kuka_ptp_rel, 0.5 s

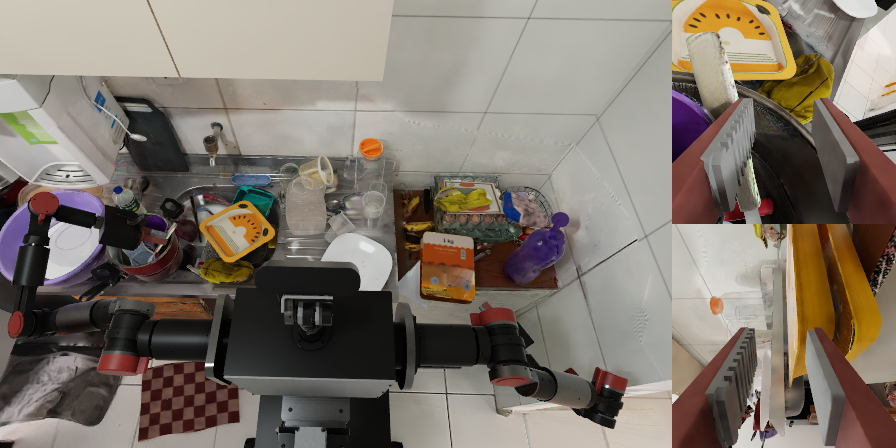R joints 83 -31 -143 -49 35 -81 114, 212 -526 87, 85 52 -1, -1 1 -100, 24. L joints -90 -25 74 -99 -114 97 39, 340 479 294, 7 -75 -66, -80 -44 41, 28. Camera -166 -41 1321, 48 0 -88, 2 -100 1

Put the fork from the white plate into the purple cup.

R: GRIP(23.3)
L: PTP_REL {A1 -1.88, A2 2.14, A3 -0.76, A4 1.32, A5 -2.28, A6 2.00, A7 -1.06}
L: GRIP(28.1)
